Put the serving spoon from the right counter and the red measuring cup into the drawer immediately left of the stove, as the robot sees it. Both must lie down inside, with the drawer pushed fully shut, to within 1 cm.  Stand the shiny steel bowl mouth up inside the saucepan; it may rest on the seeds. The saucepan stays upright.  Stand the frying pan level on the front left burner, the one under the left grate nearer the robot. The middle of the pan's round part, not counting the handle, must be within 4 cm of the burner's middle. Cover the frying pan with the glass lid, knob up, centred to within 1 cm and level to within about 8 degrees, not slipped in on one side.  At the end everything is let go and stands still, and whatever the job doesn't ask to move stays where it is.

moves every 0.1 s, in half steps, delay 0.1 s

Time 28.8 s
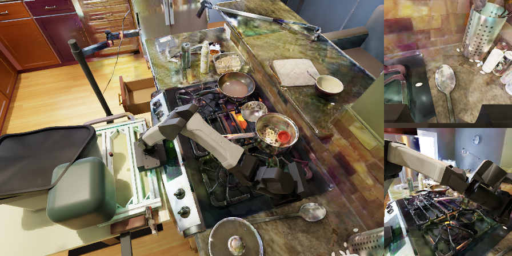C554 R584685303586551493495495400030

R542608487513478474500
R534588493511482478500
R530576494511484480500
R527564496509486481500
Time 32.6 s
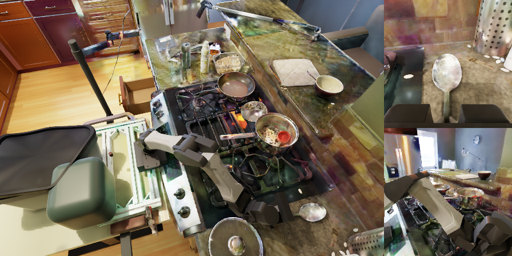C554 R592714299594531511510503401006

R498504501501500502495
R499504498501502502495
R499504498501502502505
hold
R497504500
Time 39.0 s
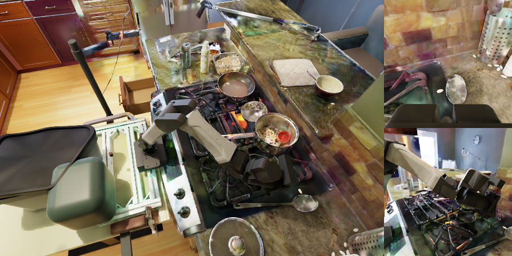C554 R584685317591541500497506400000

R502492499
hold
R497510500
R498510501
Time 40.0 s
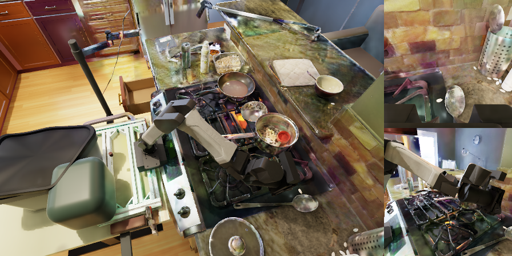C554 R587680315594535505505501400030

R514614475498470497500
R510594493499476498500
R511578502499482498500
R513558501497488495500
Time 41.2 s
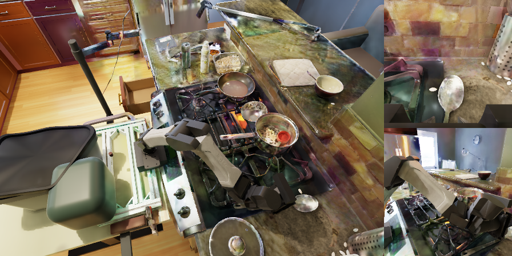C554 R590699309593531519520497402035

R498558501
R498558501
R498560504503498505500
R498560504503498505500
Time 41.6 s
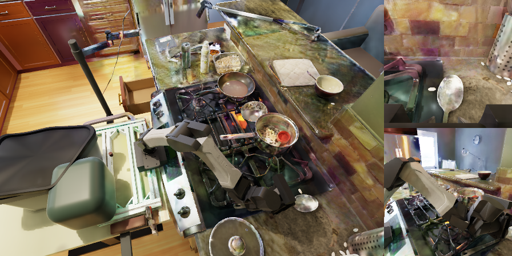C554 R590700309593530519521497402035

R497554502503500505500
R497550502503500505500
R495546503503500505500
R495546503503500505500
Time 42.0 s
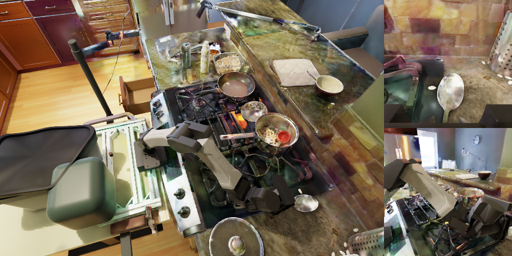C554 R590701309593530519521497402035

R495548503505500507500
R495548503505500507500
R493546505505500507500
R495532503503500505500
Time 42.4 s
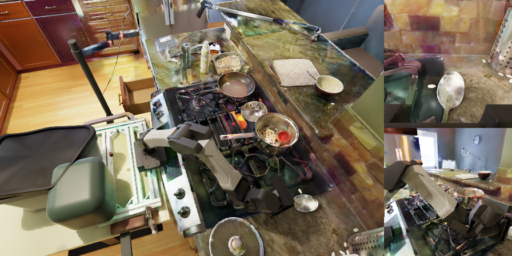C554 R590704309593531519521497402035

R495514503
hold
hold
hold
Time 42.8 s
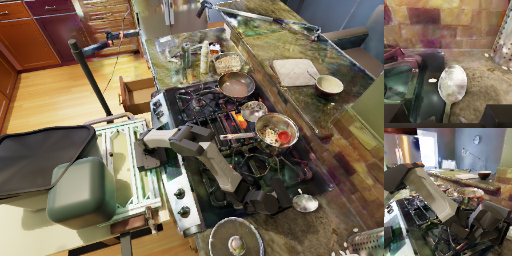C554 R590708309593532520521499402035

R500494500
R500494500
R500494500
R500494500
R502494499
R502494499
R502494499
R502494499
R502494499
R502494499
R502494499
R502494499
R502494499
R494502502502502503500
R485508503505502507500
R485508503505502507500
R483514504506502508500
R482516505506502508500
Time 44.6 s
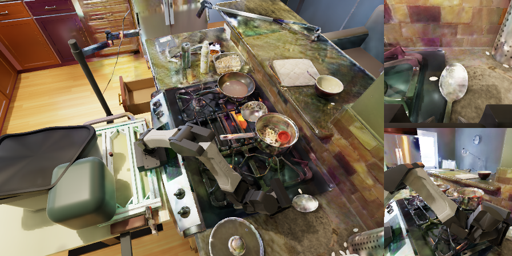C554 R589709310592533520521500402035

R483514504506504508500
R483518504506504508500
R486516500505504507500
R487514499505504507500
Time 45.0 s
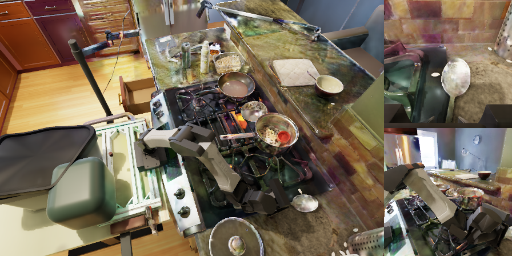C554 R588711311592535520521502402035

R489516498503504505500
R490518497503504505500
R490518497503504505500
R490516497503504505500
R490516497503504505500
R490516497503504505500
R490516497503504505500
R490516497503504505500
R493514497
R496512498
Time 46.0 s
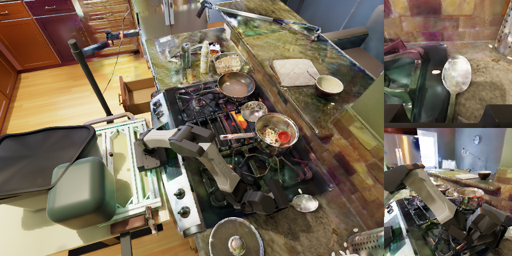C554 R587712311591536520521503402035

R497508500
R498508501
R498506501
R498506501
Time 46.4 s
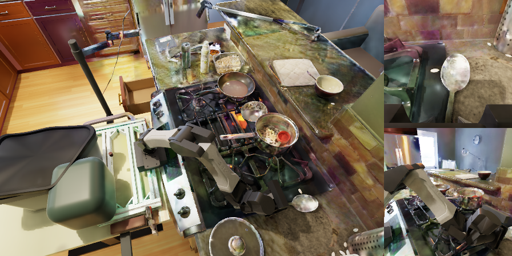C554 R586713310591536519519503402035

R498506501
R498506501
R498506501
R500504503
R500504503
R498504501
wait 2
R498506501
R497510500
R497508500
R499506498
R499506498499498498495
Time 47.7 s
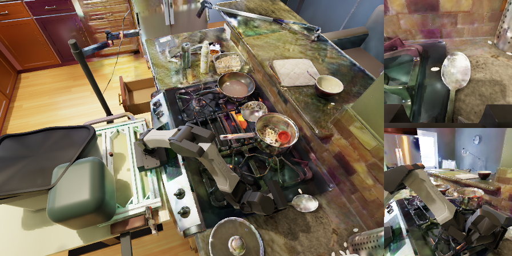C554 R586714311591537519519504402035

R499506498499498498495
R499506498499500498491
R499506498499500498491
R499506498500500500495
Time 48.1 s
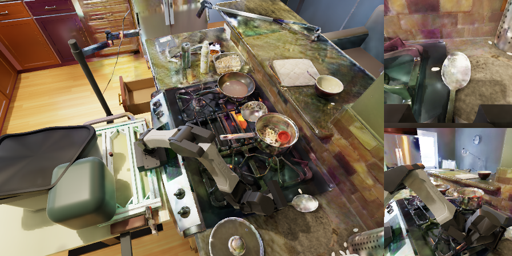C554 R586714310591536519519504402023

R498506501500498500491
R500506507501498502491
R500506507501498502492
R499508506502498503495
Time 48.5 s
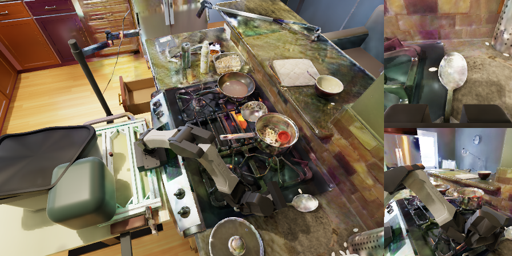C554 R586713309592535518519503402009

R498508504502498503495
R498508504502498503495
R498506504502498503505
R498506504
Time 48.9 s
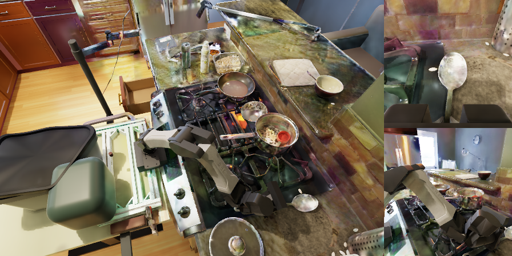C554 R586713309592535518519503402008

R498506504
R498506504
R498506504
R498506504
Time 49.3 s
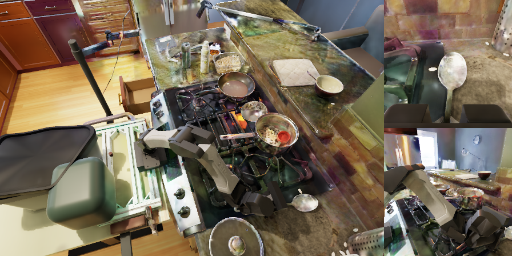C554 R586713309592536519519503402008

R498506504
R496506505
R498506504
R498506504
R498506504
R498506504
R498506504
R498506504
R498506504
R498506504
R498506504
R498506504
R498506504
R498506504
R498506504
R500490503499500498490
R503474500498500497492
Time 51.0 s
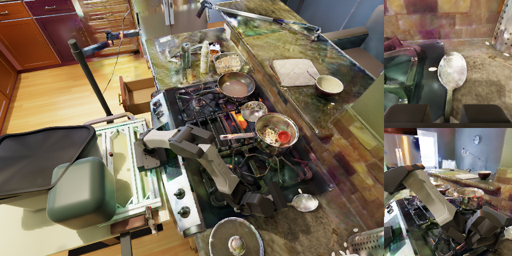C554 R586713309591536519519503402008

R504464502
R507454503
R510444503
R510434503
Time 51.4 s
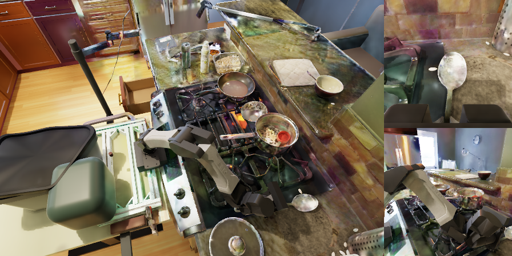C554 R586713309591536519519504402008

R512414504497500495492
R514394502494500492492
R517364503493500490492
R519334499491500487492
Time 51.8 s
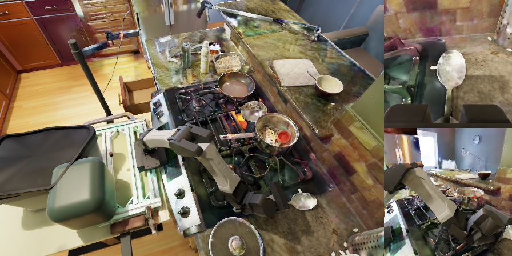C554 R585713310589541521519509402008

R524338493487502482492
R530346484483502475493
R534354471478504469493
R536358467476504466493
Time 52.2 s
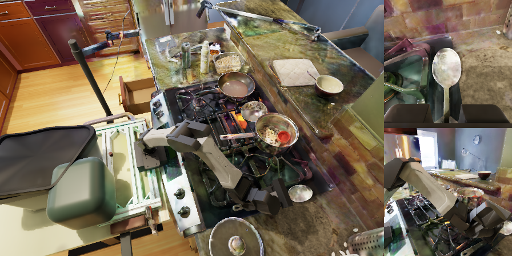C554 R583710314585546525519516403007

R538356463475504464493
R542354463473504462493
R541358464475504464493
R531346468477506467493
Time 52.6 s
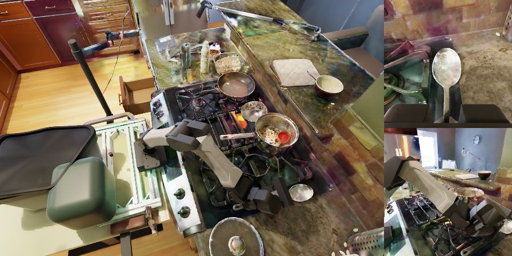C554 R583706314586545524520515403007

R520346476482506474493
R502360486486508480493
R489382495492510486493
R476400505496512491493
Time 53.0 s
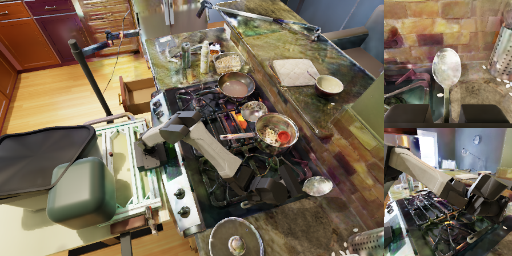C554 R586682312592535520520503402007

R468412510498512494493
R465430513499514496493
R466444514499514496493
R474468511500512497493
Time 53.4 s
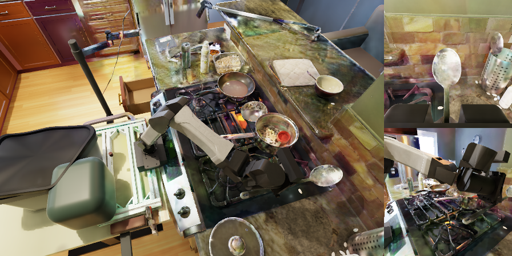C554 R582663314595529515516498401007

R481486508502510499493
R491506504503508500493
R496518501502506503493
R499520498501506502493
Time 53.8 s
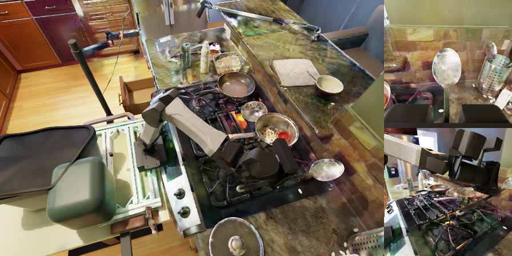C554 R579657315596527512513498401007

R502518499
R502518499
R502514499
R502514499
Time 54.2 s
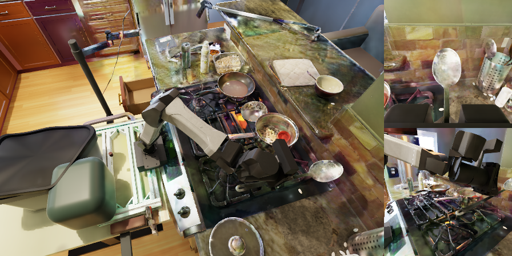C554 R579658315595528511512499401007

R502510499
R503500498
R505492497
R505488497
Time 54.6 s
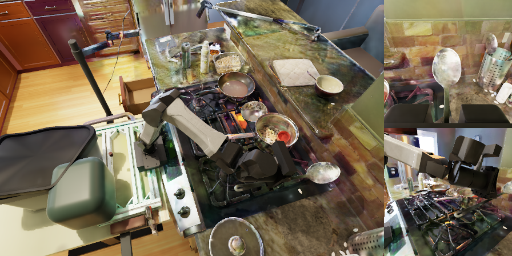C554 R579661315595529510511500401007

R502492499
R500496500
hold
hold
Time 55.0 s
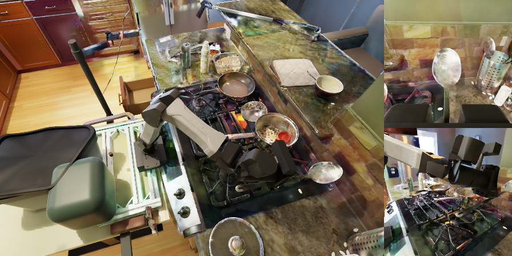C554 R579660315596527509510498401007

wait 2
R500500507501498502493
R507502527504496502493
R513506557506490505493
R521510593509486509493
R522518629514482512493
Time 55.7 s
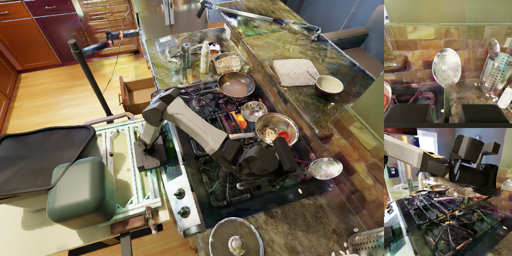C554 R581659319596527512513499401007

R519526658517478517493
R510536684519476523493
R498542702520474528493
R483546718520472532493
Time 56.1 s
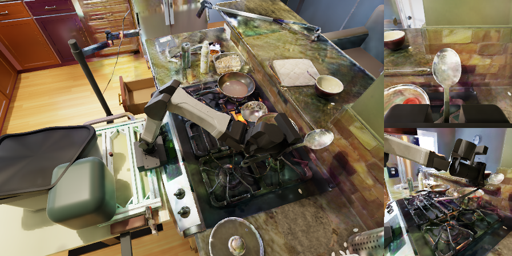C554 R586659347591530528528505404007

R463548732518470536493
R440550741516470540493
R415550746513468542493
R389552745510468545493
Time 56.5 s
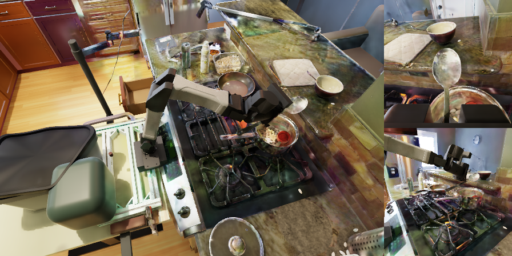C554 R581663389579538549546517413007

R363554736506468547493
R337556720502468548493
R315558702496468550493
R296558679490468549493
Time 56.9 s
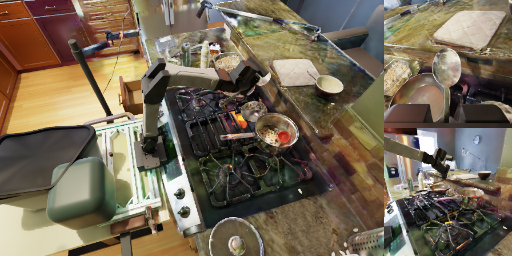C554 R559667433556548567562529427007

R281556655485468545493
R269556627481468543493
R262556597477470541493
R264554569472472537493
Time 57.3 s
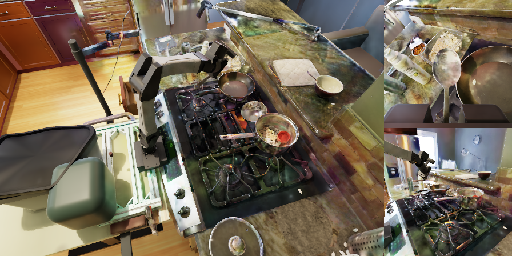C554 R522671463529559576573538443007

R269552541469474532493
R279552517468474528493
R293550492466476524493
R309550473465478520493
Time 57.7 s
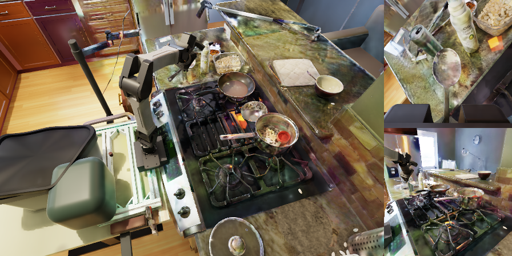C554 R482675475504568573579542456007

R328546457466480514493
R347544446465482510493
R368542441467484506493
R392538441471488504493
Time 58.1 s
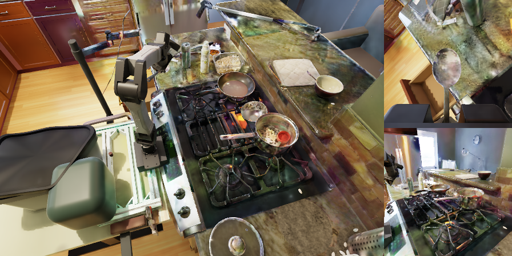C554 R452679472488576564584542466007

R412538442472490502493
R435534446474494501493
R455530453478496501493
R476526463482500498493
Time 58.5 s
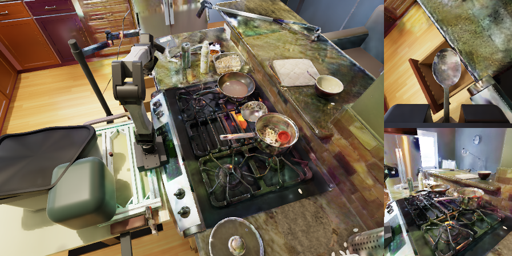C554 R435681466481580557586541471007

R492524471484502499493
R502522479486502498493
R505522482487502499493
R505522482487502499493
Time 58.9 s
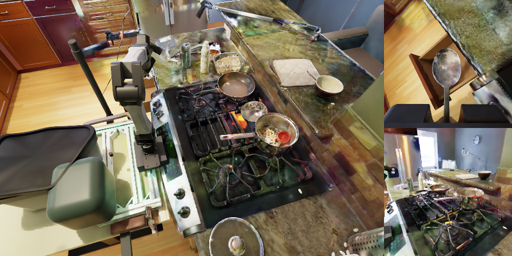C554 R433681464481581556587540470007

R505522482487502499493
R505522482487502499493
R503520483487502499493
R504516488490502500493
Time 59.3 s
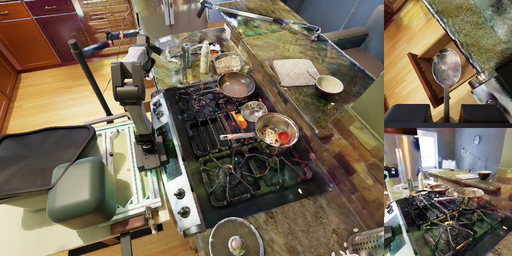C554 R433682463482582554586540469007

R503512493493500500493
R502510499
R501508502
R500506503
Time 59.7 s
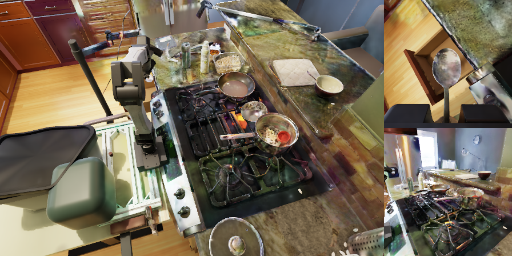C554 R433683461482584551586538467007

hold
R498496504
R498496504
R500496503
R500496503
R498496504
R500496503
R500496503
R500496503
R500496503
R500496503
R500496503
R500496503
R500496503
R492508506503502498493
R483518510
R468540518503506493493
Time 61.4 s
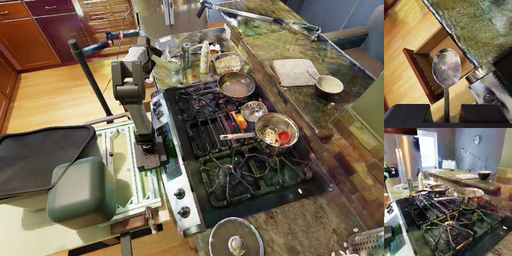C554 R433684461482584551587538468007

R455566520502510489493
R459572514499514488493
R467576519499520488493
R475572530502524486493
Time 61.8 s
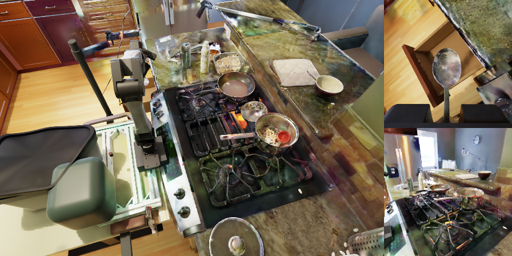C554 R425692463484585550588535468007

R478564535505524487493
R478570535505526487493
R481574535504530485493
R489568532504528485493
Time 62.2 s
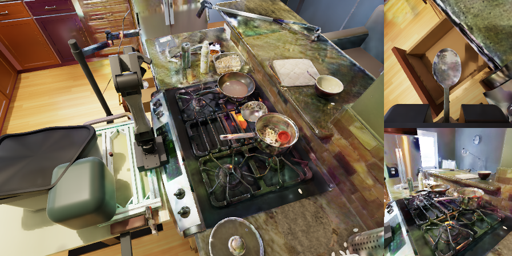C554 R420702467493586550588529462007

R492572537503532483493
R498566546506536484493
R499548547510534486493
R504544554510538486493
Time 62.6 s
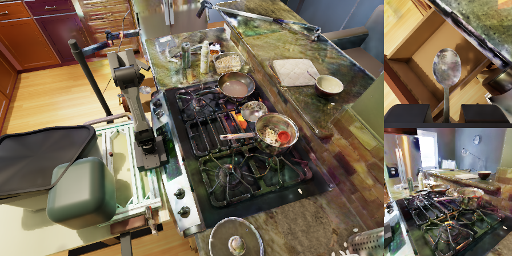C554 R418715470506588547585520451007

R509544557507540485493
R517548562503546483493
R524552552500548483493
R534548535495548482493
